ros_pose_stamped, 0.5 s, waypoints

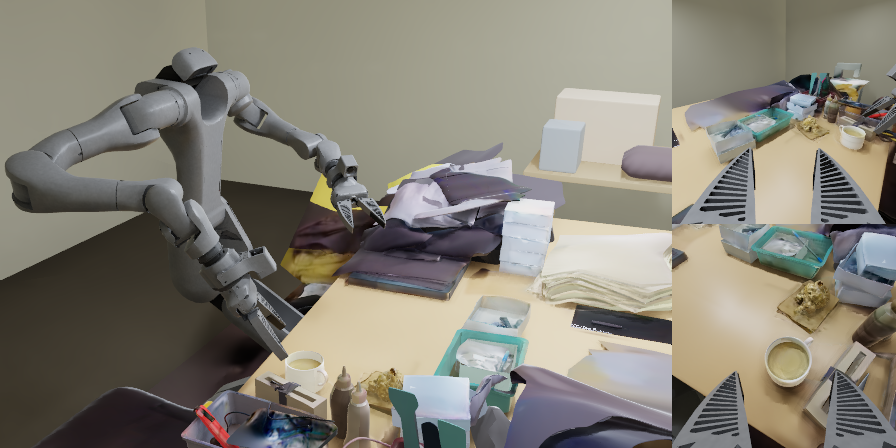R 367 -332 113, 49 25 -83, 43 -90 -1, 119. L 418 118 230, 61 -72 -33, -77 -64 0, 80. Camera 954 -1609 892, -32 88 -34, 94 34 0
right_pose: {position: {x: 0.3666, y: -0.3321, z: 0.1134}, orientation: {x: -0.934, y: -0.212, z: -0.281, w: 0.069}}
right_gripper: {position: 0.1191}
left_pose: {position: {x: 0.4177, y: 0.1177, z: 0.2301}, orientation: {x: 0.738, y: -0.345, z: 0.527, w: 0.244}}
left_gripper: {position: 0.0798}

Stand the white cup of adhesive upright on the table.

right_pose: {position: {x: 0.4122, y: -0.3131, z: 0.0462}, orientation: {x: -0.933, y: -0.212, z: -0.285, w: 0.065}}
left_pose: {position: {x: 0.4176, y: 0.1177, z: 0.2299}, orientation: {x: 0.738, y: -0.345, z: 0.527, w: 0.244}}
left_gripper: {position: 0.0815}
